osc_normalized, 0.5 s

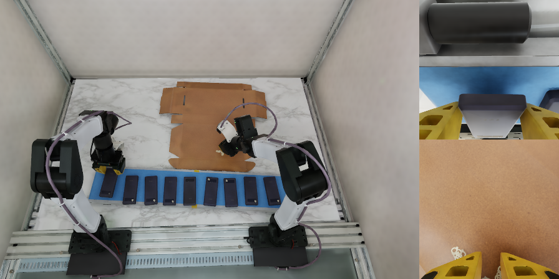R 362 -137 35, 43 41 -80, 69 -72 0, 15. L 236 294 56, -32 3 -95, -10 -99 0, 45. Camera -157 -26 977, 50 -5 -87, -3 -100 4

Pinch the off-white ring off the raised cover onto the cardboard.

[-0.150, 0.031, 0.460, 0.003, 0.001, -0.013, 0.69, 0.000, 0.000, -0.032, -0.007, -0.002, 0.000, -0.34]
